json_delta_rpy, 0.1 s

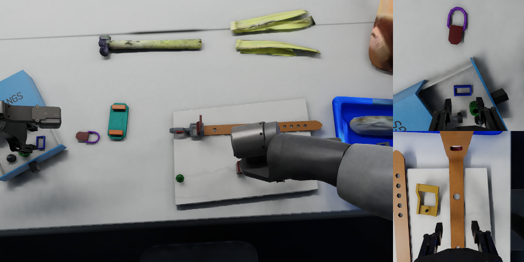R 415 -204 63, -1 -38 -93, -100 0 1, 47. L 516 390 64, 1 -9 -100, -100 -6 0, 41. Camera 279 3 850, 28 -2 -96, -6 -100 0

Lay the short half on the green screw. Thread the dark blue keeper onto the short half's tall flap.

{"right": {"grip": 0.66}, "left": {"position": {"x": 0.6, "y": 1.7, "z": -0.3}, "grip": 0.59}}
